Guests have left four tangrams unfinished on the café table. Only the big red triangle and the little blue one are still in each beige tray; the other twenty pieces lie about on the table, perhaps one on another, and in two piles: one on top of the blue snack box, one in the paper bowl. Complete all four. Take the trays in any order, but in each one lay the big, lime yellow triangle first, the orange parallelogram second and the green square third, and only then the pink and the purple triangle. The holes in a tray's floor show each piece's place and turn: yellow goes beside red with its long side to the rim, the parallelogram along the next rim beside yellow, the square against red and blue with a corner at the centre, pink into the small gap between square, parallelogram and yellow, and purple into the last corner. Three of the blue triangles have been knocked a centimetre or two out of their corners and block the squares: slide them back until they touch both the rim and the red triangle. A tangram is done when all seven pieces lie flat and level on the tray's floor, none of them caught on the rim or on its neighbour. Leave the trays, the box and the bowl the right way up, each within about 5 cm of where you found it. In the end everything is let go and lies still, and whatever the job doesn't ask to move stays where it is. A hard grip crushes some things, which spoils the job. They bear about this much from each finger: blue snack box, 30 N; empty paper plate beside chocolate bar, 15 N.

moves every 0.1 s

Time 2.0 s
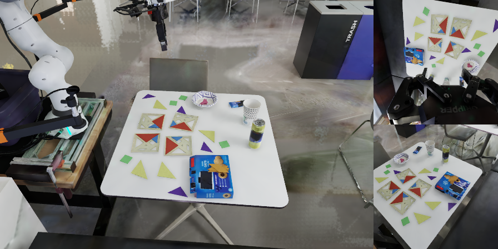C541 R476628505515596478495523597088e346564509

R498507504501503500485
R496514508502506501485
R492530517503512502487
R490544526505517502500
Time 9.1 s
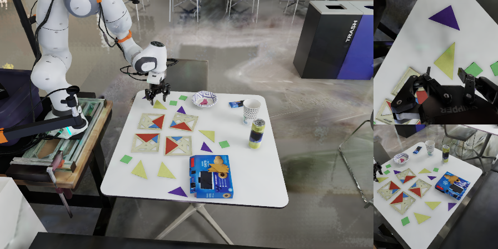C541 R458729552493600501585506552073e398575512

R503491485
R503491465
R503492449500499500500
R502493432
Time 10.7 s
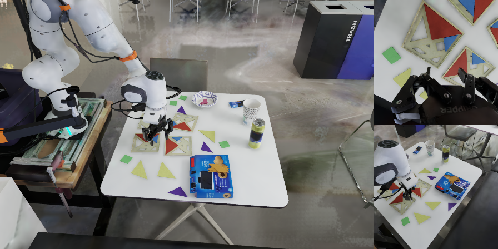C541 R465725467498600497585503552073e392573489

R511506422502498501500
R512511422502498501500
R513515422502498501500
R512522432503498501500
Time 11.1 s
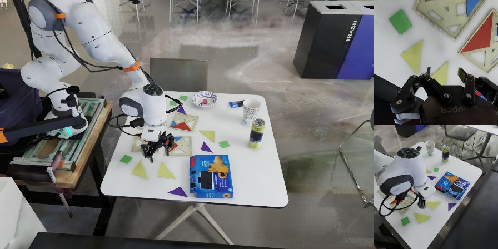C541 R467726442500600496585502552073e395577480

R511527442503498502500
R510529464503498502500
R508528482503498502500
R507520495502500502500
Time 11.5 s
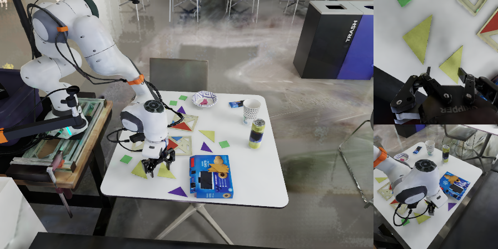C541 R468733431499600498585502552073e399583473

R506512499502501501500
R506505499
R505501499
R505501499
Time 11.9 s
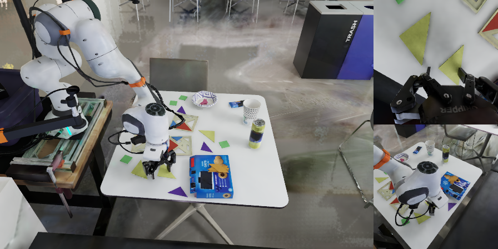C541 R469735431499600498585502552073e401585472

R504501500
R503502500
R501502500
R499502499
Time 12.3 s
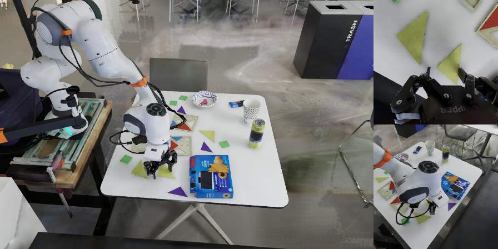C541 R470735431499600499586502551073e402585472

R498501499
hold
hold
hold
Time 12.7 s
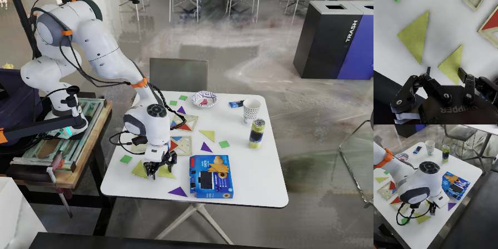C541 R470735430498600499585502552073e402586472

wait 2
R502502502501499500500
R504506503501498499500
R504506503
R504505503
R504505503
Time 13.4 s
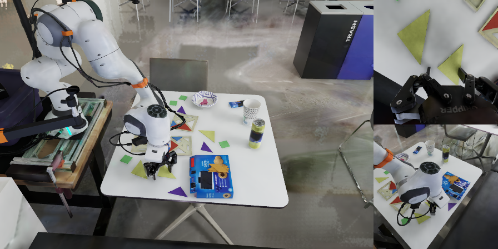C541 R470736430498600499585502553073e402586472

R503504503
R503504503
R502504502
R501504501
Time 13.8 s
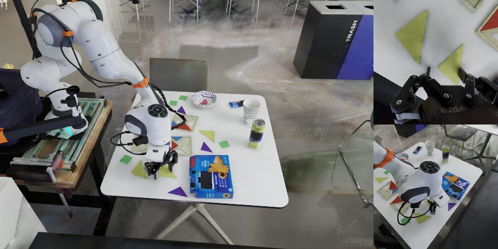C541 R471736431498600500585501553073e402586472

R500504500
R499504500
R499504500
R499504500
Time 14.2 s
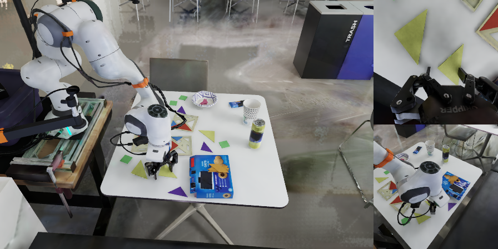C541 R471736431499600500585501553073e402586472

R499504500
R499504500
R499504500
R499504500
R499504500
R499504500
R499504500
R499505500
R499505500
R499505500
R499505500
R498505500
R498505500
R498505500
R498505500
R498505500
R498505500
R498505500
R498505500
R498505500
R498505500
R498505500
R498505500
R498506500
R498507500
R498507500
R498507500
R498507500
R498507500
R498507500
R498507500
R498507500
R498507500
R498507500
R498507500
R498507500
R498507500
R498507500
R498507500
R498507500
R498507500501500500482
R498507500501500500482
R497507499500501501484
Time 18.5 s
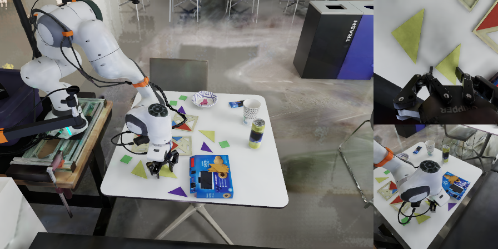C541 R473735432500600500584500554058e402586472

R493509497500501501494
R490511496
R490511496
R490510496
R490510497
R490510497
R490510497
R490510497
R491503497
R492496496
R497484510501505502500
R503472523501509502500
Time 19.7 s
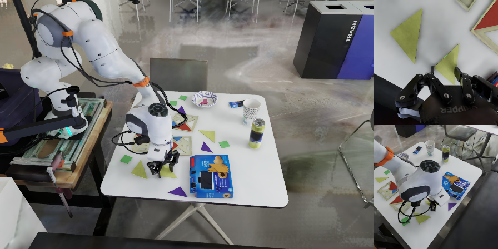C541 R474735433501600501585499552056e402586472

R511467546503515502500
R518463564503519501500
R521467576503522501500
R519473580503524501500
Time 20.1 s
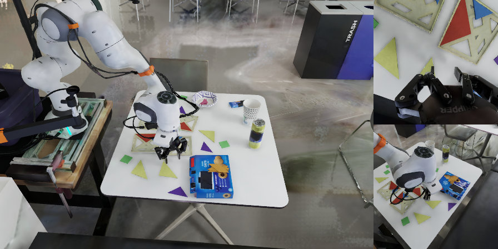C541 R482729451502600505593497537056e403583479

R515480579503524502500
R514484576503525502500
R514485573503525502500
R515485572503525502500
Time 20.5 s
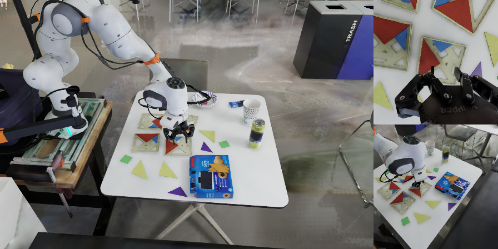C541 R490728476502600510599497514056e406582487

R517485572503525502500
R520486571504525502500
R524489571504525502500
R527494570504525502500
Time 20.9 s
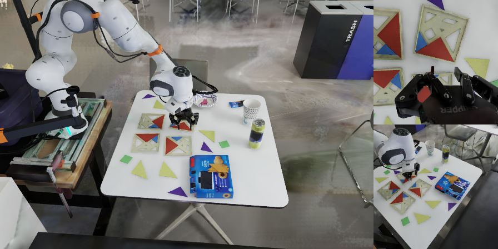C541 R496727499503599514600498491056e408583495

R526502561503523502500
R524510552502520502500
R518514530501514501500
R513515513500510501500
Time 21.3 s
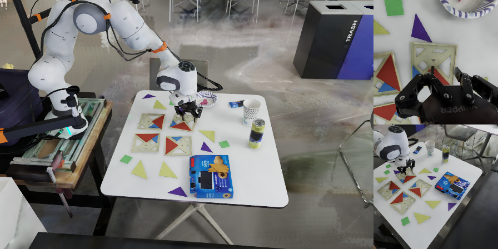C541 R501730516503598517597501475056e413587501

R509508499499507500500
R507501494499506500500
R506495494499504499500
R505492495499504499500
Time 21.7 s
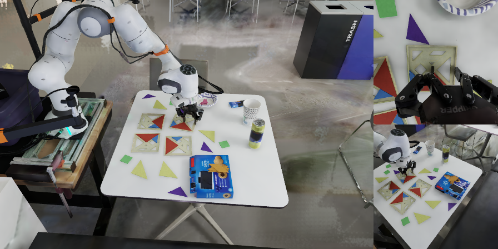C541 R502734517503598518596502472056e416589501

R504492495499503500500
R503492495498503500500
R502493496
R500494499
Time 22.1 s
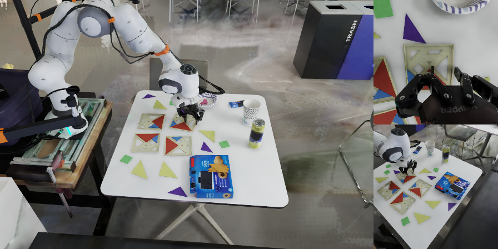C541 R504733515504598517595501469056e416589501

R498495500
R497495500
R497496499
R496497499
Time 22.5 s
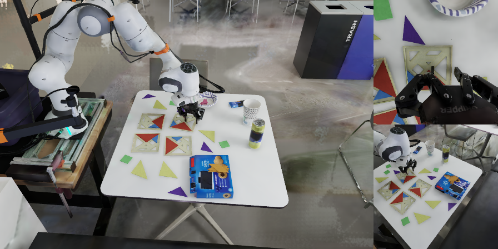C541 R504732516505599516595501469056e415589502

R496499499
R496500499
R496501499
R497501499
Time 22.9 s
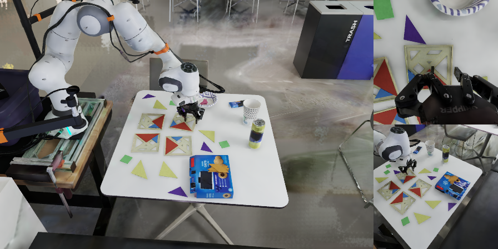C541 R504732516504599516595501469056e415588502

R498501500
R498500500
hold
hold
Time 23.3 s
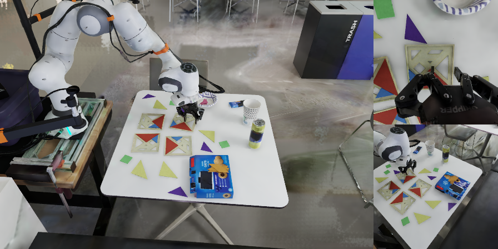C541 R503732515503599516595502469056e415588502

hold
hold
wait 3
R500496496500498499517
R499492491500497499517
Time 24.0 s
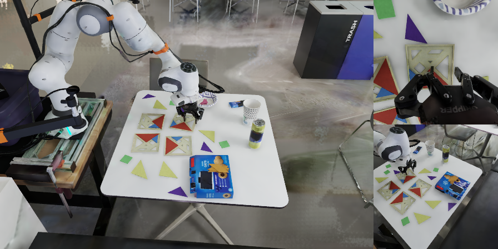C541 R503731515504599516595502469062e414588502

R493489474499492499515
R486488458498487498506
R478490441497482499500
R472492432496479499500
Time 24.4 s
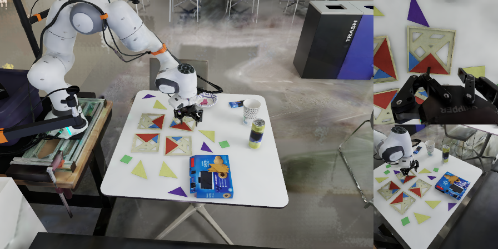C541 R500729503504599513598499480073e411585498

R469494428496477499500
R468496428496476499500
R468497429496476499500
R469498430496475500500
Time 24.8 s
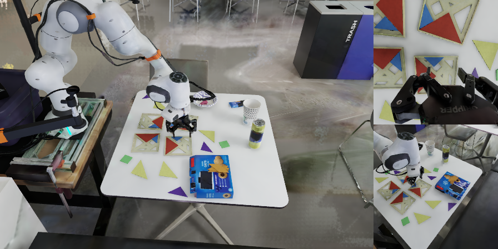C541 R491728480502600509600498502073e406582491

R471498431497475500500
R472498431497475500500
R472499431497475500500
R472500431497475500500
